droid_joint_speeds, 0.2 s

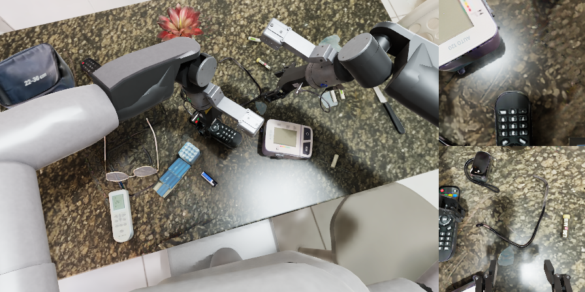R joints 63 69 -73 -108 68 53 12, 452 -203 111, 35 36 -86, 71 -71 0, 62. L joints -86 9 112 -71 -20 9 -65, 406 -39 20, -13 -12 -98, -69 73 0, 48. Camera 146 3 748, 27 -6 -96, -21 -98 0

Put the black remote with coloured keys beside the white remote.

[0.00, 0.00, 0.00, 0.00, 0.00, 0.00, 0.00, 0.12, -0.13, -0.03, 0.12, -0.04, -0.15, 0.01, 0.04, 0.62]
